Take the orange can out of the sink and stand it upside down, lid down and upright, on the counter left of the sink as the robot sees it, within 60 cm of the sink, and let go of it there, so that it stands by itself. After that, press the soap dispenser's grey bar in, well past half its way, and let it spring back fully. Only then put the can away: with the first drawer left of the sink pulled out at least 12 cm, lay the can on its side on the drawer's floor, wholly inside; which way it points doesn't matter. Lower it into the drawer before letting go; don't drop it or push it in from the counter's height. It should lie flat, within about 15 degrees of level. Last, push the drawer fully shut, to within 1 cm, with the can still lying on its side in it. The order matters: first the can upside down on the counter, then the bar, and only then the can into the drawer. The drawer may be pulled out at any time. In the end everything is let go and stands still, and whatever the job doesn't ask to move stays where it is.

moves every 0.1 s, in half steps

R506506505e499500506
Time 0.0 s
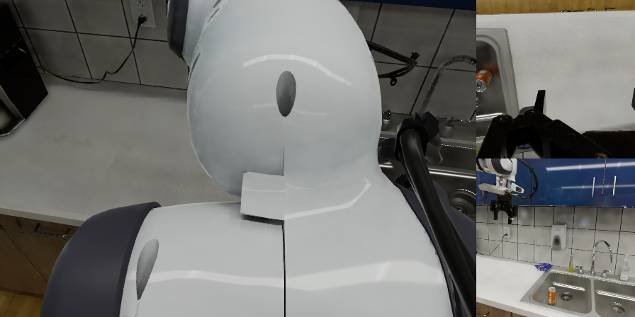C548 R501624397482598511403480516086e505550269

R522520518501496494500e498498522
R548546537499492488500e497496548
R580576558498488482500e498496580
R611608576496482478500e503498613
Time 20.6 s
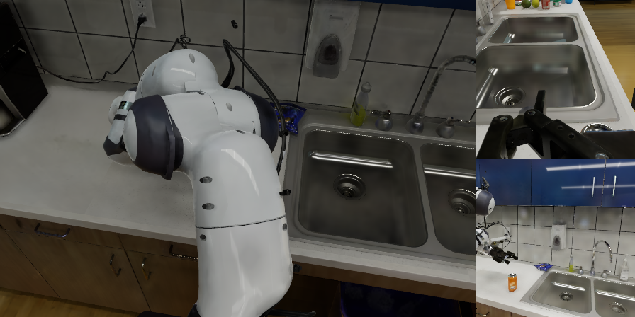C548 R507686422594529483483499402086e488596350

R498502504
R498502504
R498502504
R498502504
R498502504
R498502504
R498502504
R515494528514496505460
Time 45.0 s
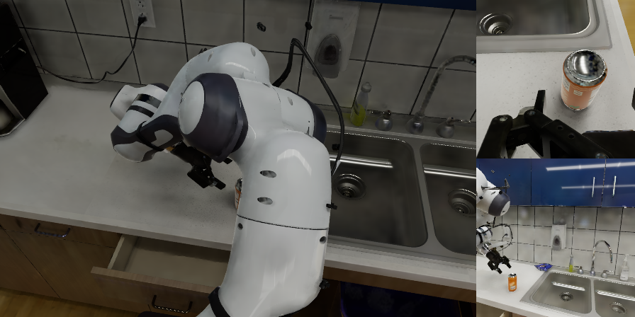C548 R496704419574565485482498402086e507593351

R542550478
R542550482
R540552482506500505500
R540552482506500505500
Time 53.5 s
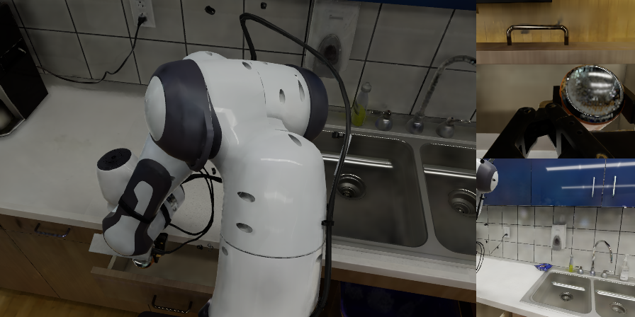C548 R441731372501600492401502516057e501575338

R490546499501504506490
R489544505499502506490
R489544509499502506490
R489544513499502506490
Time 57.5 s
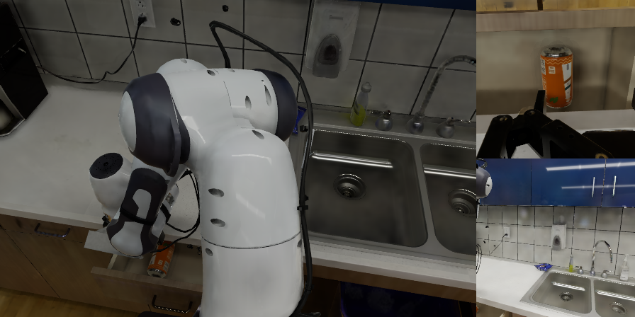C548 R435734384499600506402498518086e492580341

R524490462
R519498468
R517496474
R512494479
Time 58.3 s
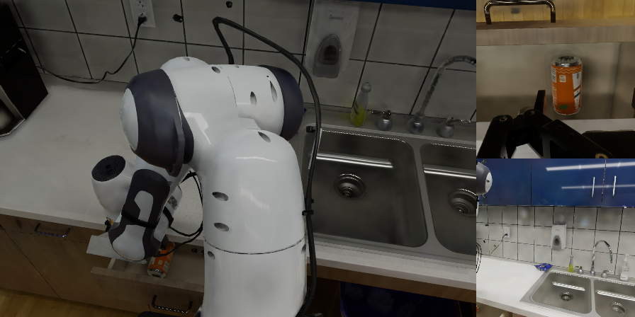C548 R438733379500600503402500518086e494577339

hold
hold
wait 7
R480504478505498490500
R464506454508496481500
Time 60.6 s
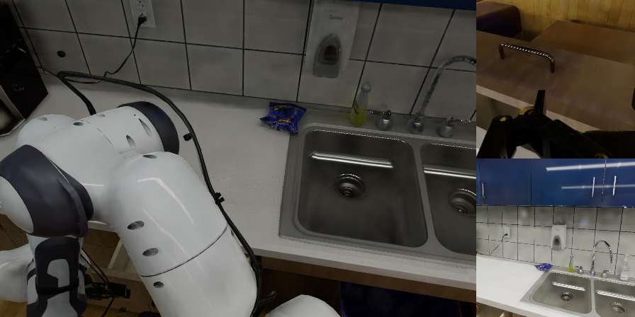C548 R423747355545586525411543513086e457590329

R489602529520494478500
R489596533522494484500
R490588537521494488500
R491576545521494492500
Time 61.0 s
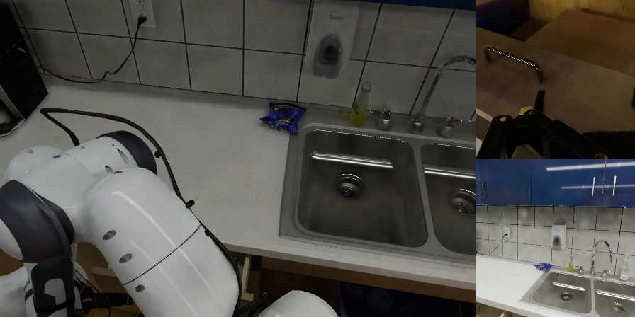C548 R424759357552580531415550513086e448603329

R495568554521492496500
R496556562520492498500
R499548566520492498500
R502538583522490498500
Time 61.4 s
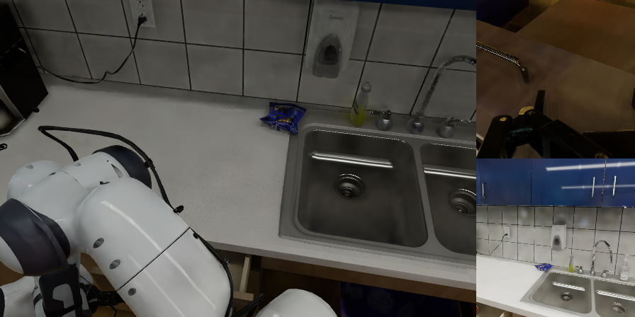C548 R425766364552576538415551514086e445611329

R504530595524488498500
R500522578520490500500
R503518593522488500500
R505516605522488500500
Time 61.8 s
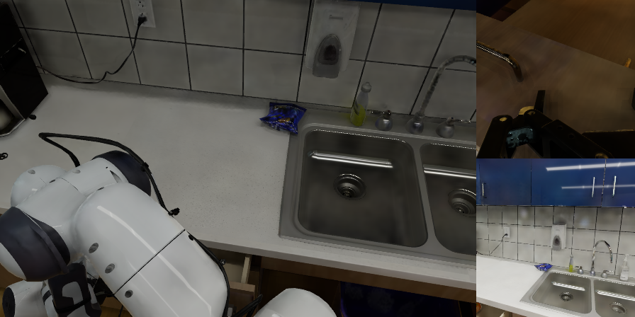C548 R426768372552573545415551515086e444614329

R503516591520490500500
R504516599520488500500
R503518605520488500500
R501518589518488500500
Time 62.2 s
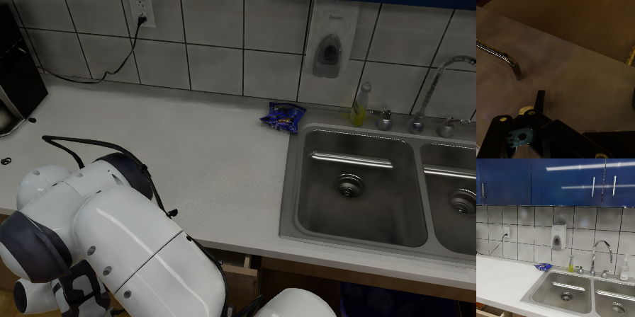C548 R428768384552569551416552515086e444617330

R501518587518488502500
R499520584518488502500
R500520582516490502500
R500520582516490502500e505542515
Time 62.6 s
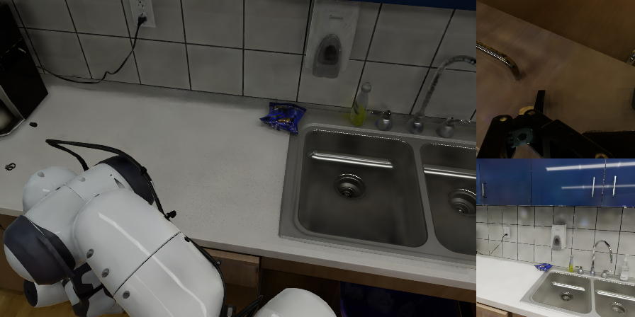C548 R430768393551565556416552515086e445620331

R500518578514490503500
R500518574512492503500
R501516568510494505500
R500516562508494505500
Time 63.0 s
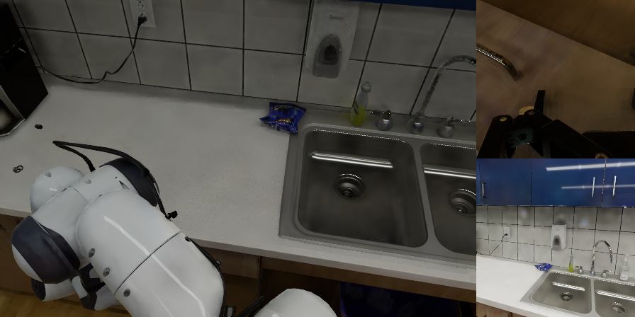C548 R431769400550563559416552516086e446623333

R498516560506494505500
R498516558506494503500
R497516548504494502500
R494514540504494502500
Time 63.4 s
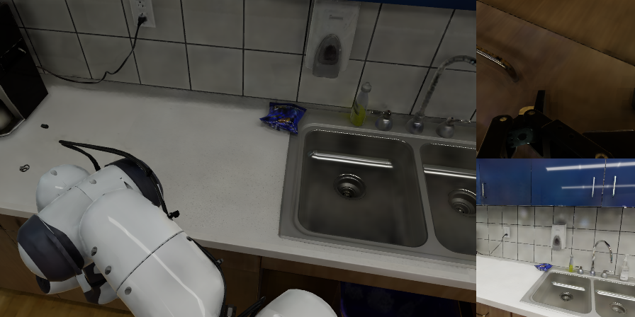C548 R432769405550563560416551517086e446624334

R493514531502494502500
R491514525502494502500
R484500498498496504500
R475488473496498504500
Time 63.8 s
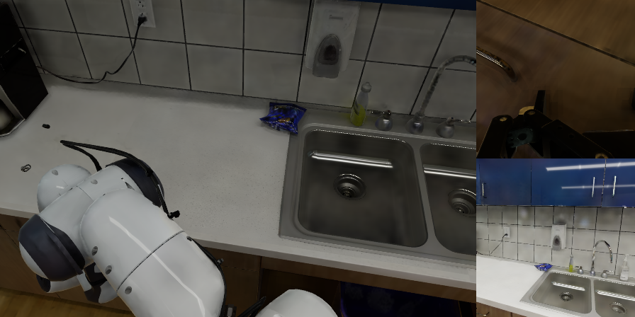C548 R431769405550563560415551517086e447624334

R473484465494498503500
R472470443492500503500
R475456425488504501500
R485456428490506501500
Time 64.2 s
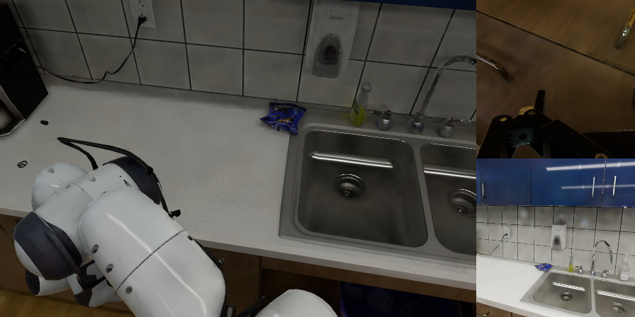C548 R425767399548566558414549515086e446621333

R490436425488506499500
R492422419488506499500
R498396419486508499500
R502374424486508499500
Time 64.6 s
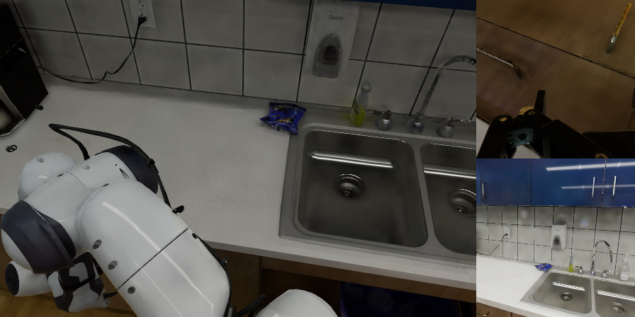C548 R421759390549570552414549515086e447612331

R507358430484508498500
R515350435484508498500
R521386450488506499500
R526426462492504497500
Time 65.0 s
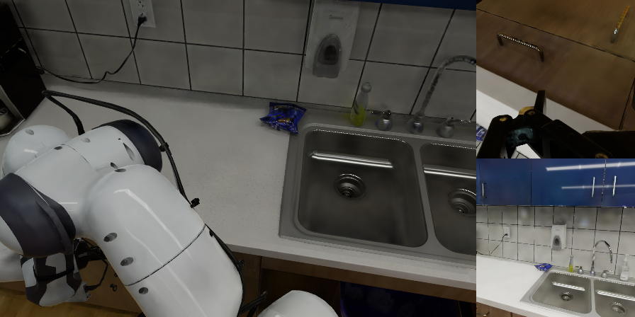C548 R419741384550573546414549515086e451597328

R529464471494502497500
R527488475
R522496478
R516494482
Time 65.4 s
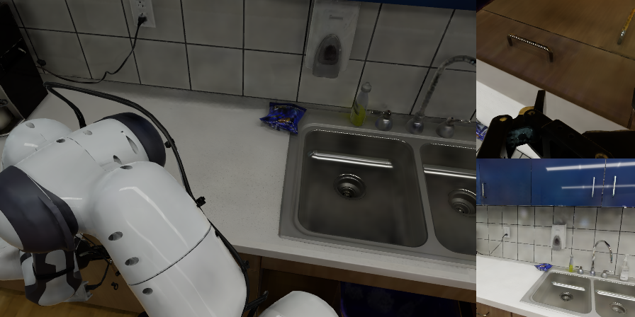C548 R421739382551574545415550515086e453594328

R509492487
R505490492
R502490496
R500494500
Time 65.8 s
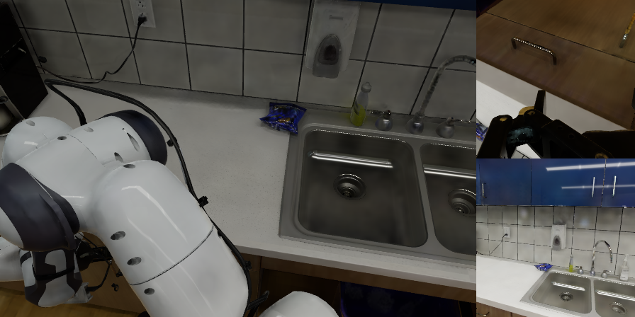C548 R422738381551574544415550515086e453592327

hold
hold
hold
hold
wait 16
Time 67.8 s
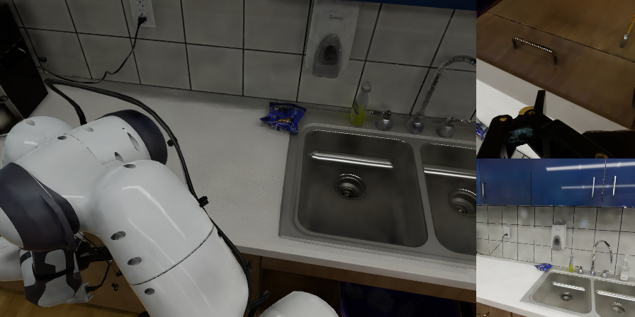C548 R422738381551574544415550515086e453592327

done
